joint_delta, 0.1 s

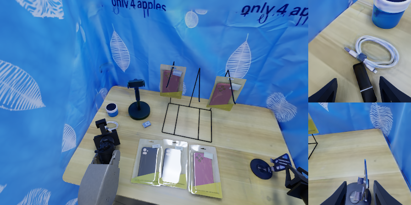R joints 44 -2 -29 134 -27 -24 4, 336 -434 149, 93 -20 -32, -25 -96 -12, 35. L joints -12 8 -3 -110 29 40 -38, 536 297 28, 73 31 -61, 39 -92 0, 55. Torso joints -345. Base. Camera 159 60 708, 66 0 -75, 1 -100 0

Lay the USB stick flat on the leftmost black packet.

R500500500500500500500501 L501500500509500493501501
